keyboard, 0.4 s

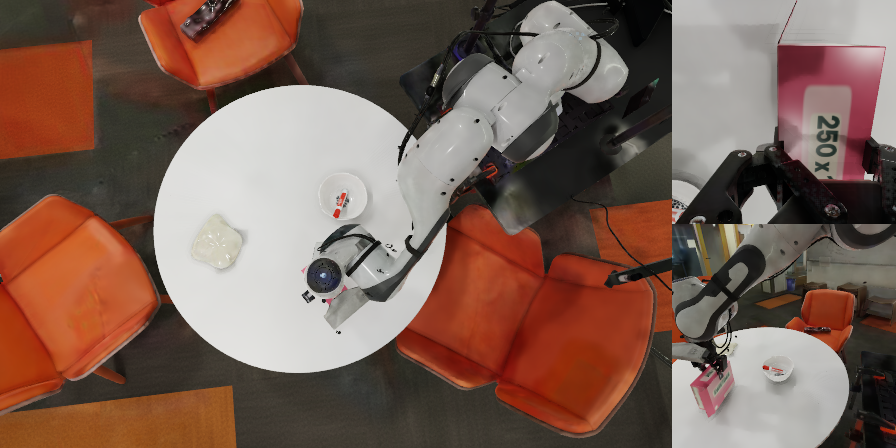R -29 1173 51, 0 100 0, -78 0 -63, 61. Camera 1297, 0 98 18, 100 0 0

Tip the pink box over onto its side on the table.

> x41
